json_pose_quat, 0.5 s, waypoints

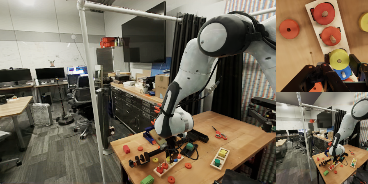R 469 -120 47, -1 0 -100, 89 -45 -1, 35. Camera 125 468 606, 69 -69 -24, -71 -70 -2
{"arm": {"position": [0.469, -0.120, 0.047], "rotation": [0.002, -0.851, -0.525, 0.007], "gripper": 0.035}}

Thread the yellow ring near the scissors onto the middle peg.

{"arm": {"position": [0.469, -0.120, 0.039], "rotation": [0.001, -0.851, -0.525, 0.004], "gripper": 0.000}}
